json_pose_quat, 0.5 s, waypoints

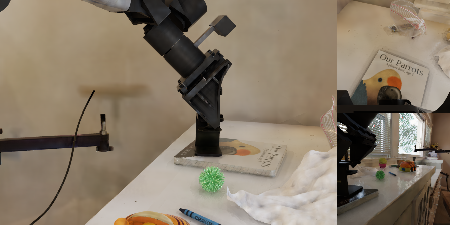R 496 297 79, 71 2 -71, 2 -100 -1, 51. Camera 421 -465 253, 0 98 -21, 100 0 0
{"arm": {"position": [0.496, 0.297, 0.079], "rotation": [0.007, -0.924, -0.007, -0.382], "gripper": 0.051}}

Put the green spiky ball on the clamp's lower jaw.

{"arm": {"position": [0.493, 0.300, 0.075], "rotation": [0.009, -0.924, 0.001, -0.381], "gripper": 0.074}}
